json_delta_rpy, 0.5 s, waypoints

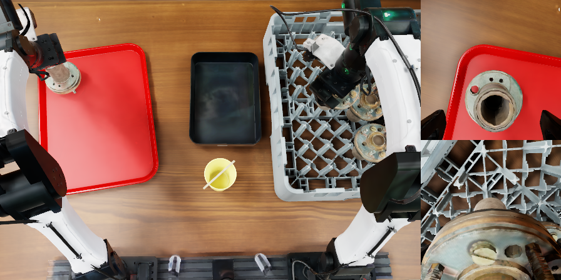R 383 -257 195, 6 -3 -100, 67 -74 6, 93. L 498 418 161, 48 16 -86, 31 -95 0, 76. Camera 42 30 909, 30 -1 -95, -3 -100 0

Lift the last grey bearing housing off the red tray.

{"right": {"position": {"x": 1.9, "y": -2.0, "z": -24.0}, "rotation": {"roll": 0.0, "pitch": 3.8, "yaw": -0.4}, "grip": 0.55}, "left": {"position": {"x": 8.0, "y": 1.8, "z": -78.0}, "rotation": {"roll": -0.8, "pitch": 1.6, "yaw": 0.1}}}
